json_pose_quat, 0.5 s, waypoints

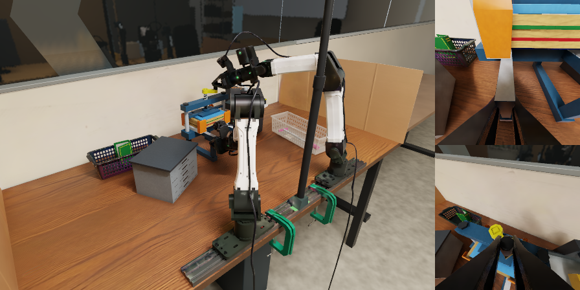R 523 -54 320, 86 37 -37, 40 -91 3, 18. L 430 35 89, 93 9 -35, 10 -100 0, 18. Camera -414 679 646, 69 -55 -47, -62 -78 -1
{"right": {"position": [0.523, -0.054, 0.320], "rotation": [0.103, -0.807, -0.179, -0.553], "gripper": 0.018}, "left": {"position": [0.430, 0.035, 0.089], "rotation": [0.027, -0.820, -0.039, -0.571], "gripper": 0.018}}

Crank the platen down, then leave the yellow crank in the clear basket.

{"right": {"position": [0.508, -0.038, 0.315], "rotation": [0.126, -0.807, -0.193, -0.543], "gripper": 0.000}, "left": {"position": [0.429, 0.035, 0.088], "rotation": [0.026, -0.819, -0.040, -0.571], "gripper": 0.000}}
